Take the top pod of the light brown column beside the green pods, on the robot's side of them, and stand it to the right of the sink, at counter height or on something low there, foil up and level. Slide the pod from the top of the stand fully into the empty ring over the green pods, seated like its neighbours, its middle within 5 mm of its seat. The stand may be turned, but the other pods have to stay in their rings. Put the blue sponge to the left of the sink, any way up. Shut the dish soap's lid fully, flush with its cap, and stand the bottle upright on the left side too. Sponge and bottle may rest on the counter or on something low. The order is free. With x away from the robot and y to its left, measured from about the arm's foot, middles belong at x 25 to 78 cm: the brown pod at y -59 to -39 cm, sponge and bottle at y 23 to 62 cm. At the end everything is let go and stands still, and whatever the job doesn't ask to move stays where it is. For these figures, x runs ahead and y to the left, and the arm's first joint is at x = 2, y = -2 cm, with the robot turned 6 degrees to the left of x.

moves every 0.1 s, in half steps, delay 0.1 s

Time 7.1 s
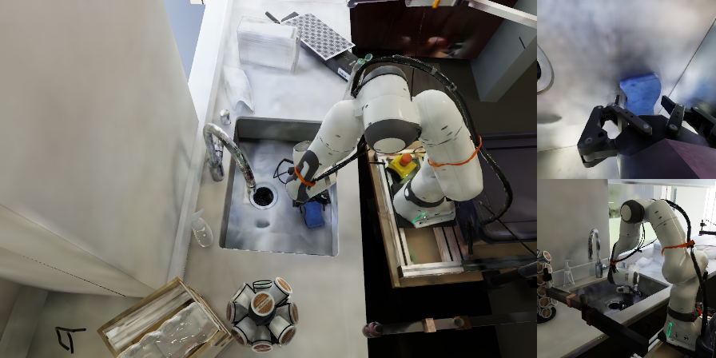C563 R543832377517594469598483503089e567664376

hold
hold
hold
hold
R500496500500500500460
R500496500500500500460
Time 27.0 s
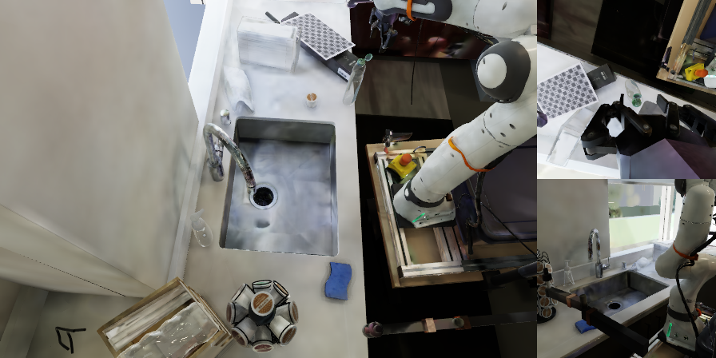C563 R595723493503600500529500404073e634634382

R496496489499496507500
R498496493
hold
hold
R500502503
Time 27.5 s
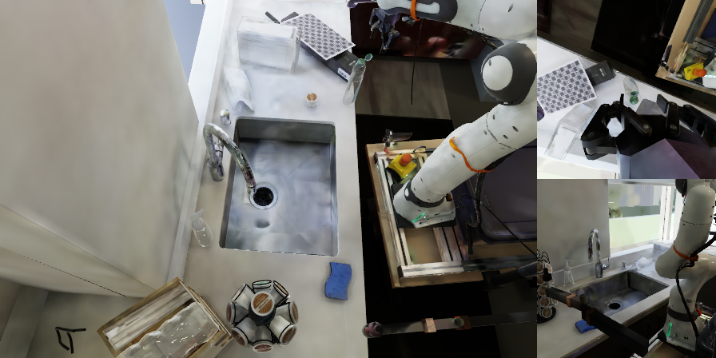C563 R595722491500600500531500405073e636633380

R499504504
R498502506
R498502506
R498502506
R498502506
R498502506
R498502506
R499502504
R499502504
hold
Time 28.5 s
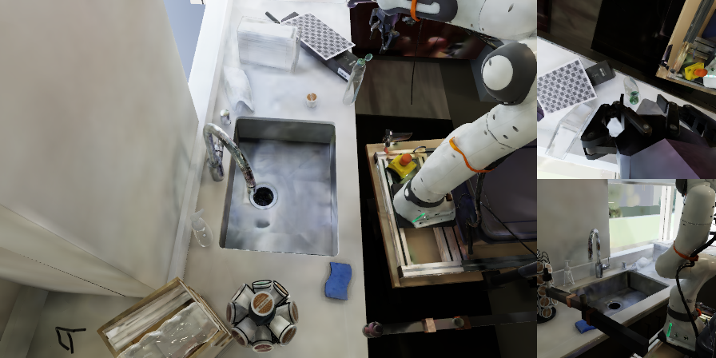C563 R594722492499600500531500405073e636633380

hold
hold
hold
hold
R508508509500496500460
R517520517500492500460
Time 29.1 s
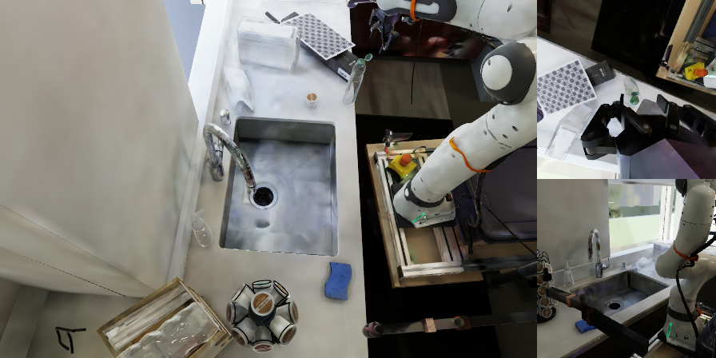C563 R594723492500600500531500405070e635633381

R522536520500488500460
R522548518498488499460
R514560511498490499460
R507566503498494499460
R503568497500496500470
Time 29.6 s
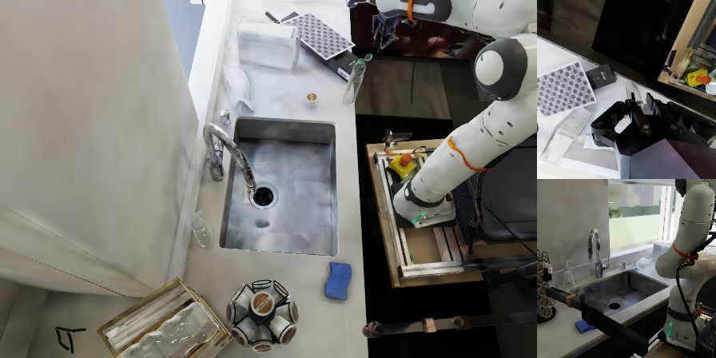C563 R598730496500600500535500406021e633634384

R501568493500496500479
R502548491500496500489
R502530491
R492504488
R484486485
